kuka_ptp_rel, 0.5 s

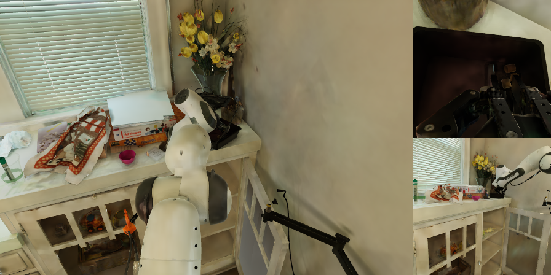R joints -36 57 -5 -49 -35 135 -125, 658 -638 46, 10 -67 -74, -96 -25 9, 23. Camera -123 -2 718, 67 -46 -58, -57 -82 0

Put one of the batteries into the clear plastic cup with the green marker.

PTP_REL {A1 -0.14, A2 1.72, A3 -0.25, A4 1.33, A5 0.05, A6 0.51, A7 0.38}
GRIP(23.2)
